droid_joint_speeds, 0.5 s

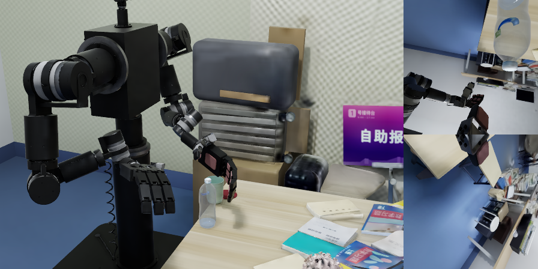R joints 95 -78 -132 -110 -90 86 64, 351 -477 256, 93 1 -36, 0 -100 -3, 117, tips -37 84 167, 69 210 227, 65 238 202, 64 257 170. L joints 68 98 135 79 27 -31 59, 375 -113 258, 38 -73 57, -36 45 82, 122, tips -35 -91 164, 70 -223 214, 66 -250 188, 62 -267 155. Camera 939 -1678 1000, -32 88 -34, 94 34 0

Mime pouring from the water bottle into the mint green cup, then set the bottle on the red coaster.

[0.00, 0.00, 0.00, 0.00, 0.00, 0.00, 0.00, 0.00, 0.000, 0.000, 0.000, 0.000, 0.000, 0.000, 0.000, 0.000, 0.000, 0.000, 0.000, 0.000, -0.01, 0.03, -0.01, -0.06, -0.10, 0.04, -0.08, 0.00, 0.000, 0.000, 0.000, 0.000, 0.000, 0.000, 0.000, 0.000, 0.000, 0.000, 0.000, 0.000]
